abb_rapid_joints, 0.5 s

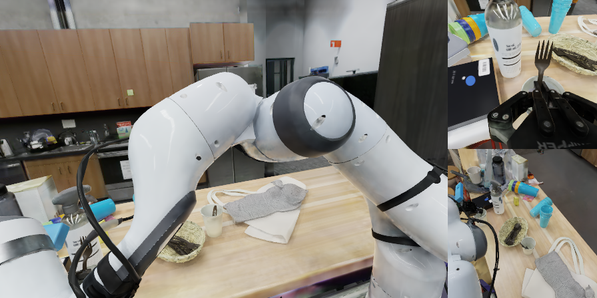R joints 70 43 28 -78 -69 88 -56, 673 -207 109, -18 -78 -60, -98 21 1, 10. Camera 444 220 470, -26 -93 -27, -95 29 -8
MoveAbsJ [69.9,43.0,28.2,-78.5,-68.9,88.0,-55.9], vmax, fine, tool0;
g_MoveTo 10.2;

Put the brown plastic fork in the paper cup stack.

MoveAbsJ [70.2,41.6,27.4,-80.5,-68.8,88.6,-54.5], vmax, fine, tool0;
g_MoveTo 0.1;
